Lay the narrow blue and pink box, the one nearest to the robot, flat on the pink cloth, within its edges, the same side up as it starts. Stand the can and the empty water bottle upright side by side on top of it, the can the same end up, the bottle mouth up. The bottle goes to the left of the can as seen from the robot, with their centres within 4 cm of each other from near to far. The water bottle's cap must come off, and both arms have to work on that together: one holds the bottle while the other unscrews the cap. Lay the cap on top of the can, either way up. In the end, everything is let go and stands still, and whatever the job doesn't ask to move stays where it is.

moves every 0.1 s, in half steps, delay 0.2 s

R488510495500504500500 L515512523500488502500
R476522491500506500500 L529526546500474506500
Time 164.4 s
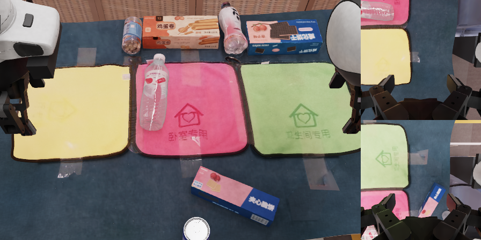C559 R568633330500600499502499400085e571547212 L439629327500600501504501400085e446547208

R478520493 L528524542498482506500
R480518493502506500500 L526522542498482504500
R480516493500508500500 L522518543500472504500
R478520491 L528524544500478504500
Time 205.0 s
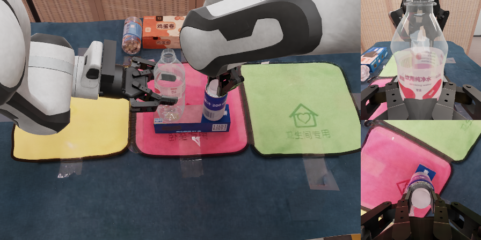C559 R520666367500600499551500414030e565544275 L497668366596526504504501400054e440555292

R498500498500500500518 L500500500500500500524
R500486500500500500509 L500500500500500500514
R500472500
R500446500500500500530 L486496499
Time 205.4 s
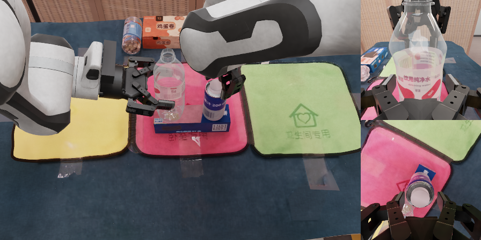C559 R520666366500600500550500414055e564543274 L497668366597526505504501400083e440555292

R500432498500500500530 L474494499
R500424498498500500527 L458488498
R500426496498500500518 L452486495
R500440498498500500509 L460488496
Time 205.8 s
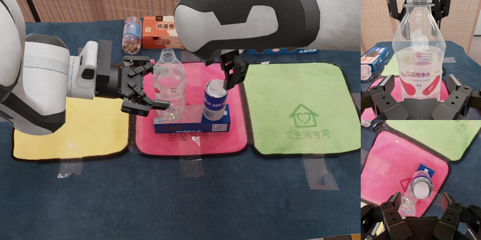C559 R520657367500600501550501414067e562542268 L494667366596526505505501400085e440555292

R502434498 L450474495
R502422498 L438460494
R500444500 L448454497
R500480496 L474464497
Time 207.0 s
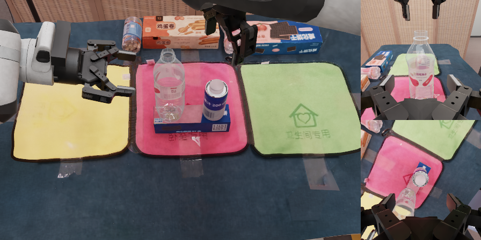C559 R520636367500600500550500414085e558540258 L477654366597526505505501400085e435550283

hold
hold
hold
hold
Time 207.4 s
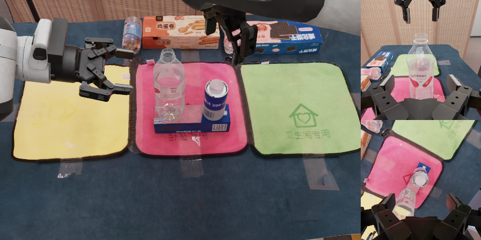C559 R520636367500600500550499414085e558540258 L476652366597526505505501400085e435549282

hold
hold
hold
hold
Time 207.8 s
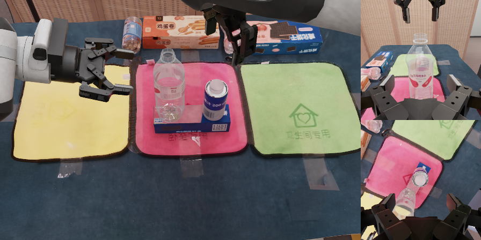C559 R520636367500600500550499414085e558540258 L476652365597526505505501400085e435549282

hold
hold
hold
hold
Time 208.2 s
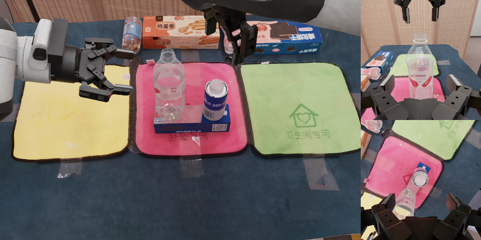C559 R520636367500600500550499414085e558540258 L476652365597526505504501400085e435549282

hold
hold
hold
hold
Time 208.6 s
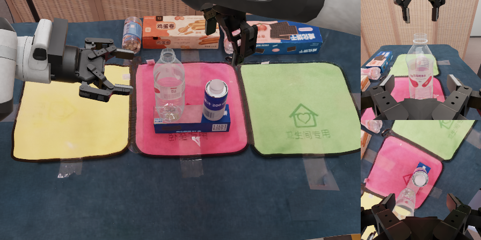C559 R520636367500600500550499414085e558540258 L476652365597526505504501400085e435549282

done
